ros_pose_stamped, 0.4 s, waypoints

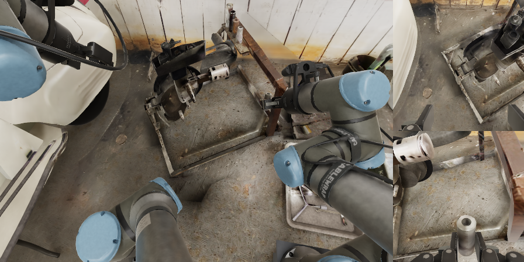R 468 -126 398, 48 38 -79, 41 -89 -18, 23. L 372 346 603, 46 -1 -89, 3 -100 2, 88. Camera 33 4 944, 48 14 -87, 17 -98 -7
right_pose: {position: {x: 0.4683, y: -0.1259, z: 0.3983}, orientation: {x: -0.929, y: -0.174, z: -0.288, w: 0.151}}
right_gripper: {position: 0.0231}
left_pose: {position: {x: 0.3721, y: 0.3465, z: 0.6028}, orientation: {x: 0.971, y: 0.017, z: 0.237, w: 0.008}}
left_gripper: {position: 0.0876}

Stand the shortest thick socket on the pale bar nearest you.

right_pose: {position: {x: 0.5995, y: -0.0632, z: 0.4425}, orientation: {x: -0.875, y: -0.243, z: -0.380, w: 0.177}}
right_gripper: {position: 0.0004}
